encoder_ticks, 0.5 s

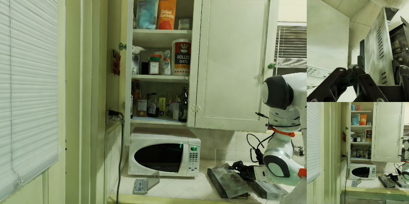R joints -30 17 -17 -137 114 122 87, 512 -311 98, 92 13 -38, -25 -56 -79, 45. Camera -94 486 553, 92 -39 -6, -39 -92 4
1708,2238,1859,494,3341,3431,3038,45

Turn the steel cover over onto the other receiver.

1685,2295,1848,532,3331,3394,3027,44
